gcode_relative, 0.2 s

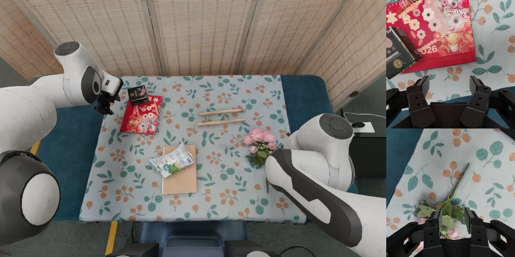R 371 -334 154, 1 1 -100, -48 88 0, 34. L 642 311 137, 2 -2 -100, -95 31 -3, 60. Camera 194 -26 878, 41 0 -91, -3 -100 -1

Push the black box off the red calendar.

T1 G91 G1 X0.0 Y0.0 Z0.0 A0.3 B-0.2 C-0.2 S34.1
T2 G91 G1 X47.3 Y-12.4 Z-5.6 A0.1 B0.2 C-2.9 S60.0
